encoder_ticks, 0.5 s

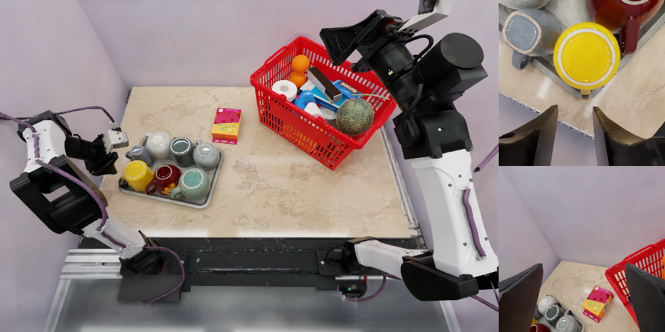R joints 13 70 96 -12 -13 25, 346 -169 559, 88 44 20, 48 -80 -36, 87. L joints 37 100 84 -76 29 100, 283 453 140, 26 -41 -88, -89 -46 -4, 37. Camera -108 11 855, 48 0 -88, 0 -100 0
2193,2847,3136,1906,1899,2328,87,2469,3185,3000,1188,2375,3190,37

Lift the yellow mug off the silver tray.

2193,2847,3136,1906,1899,2328,87,2472,3199,2990,1184,2361,3202,36
